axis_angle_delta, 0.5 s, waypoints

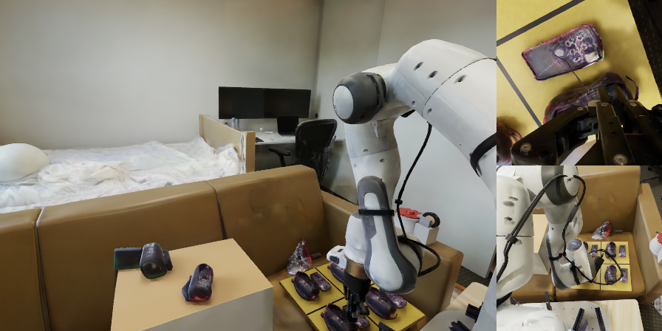R 317 -113 132, -1 0 -100, -84 55 1, 7. Camera 1 467 776, 81 -52 -28, -54 -84 0

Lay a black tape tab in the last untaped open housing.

position: 0.6 0.5 -0.8; rotation: 0.28 -0.94 -0.19 1.0; gripper: 0.0
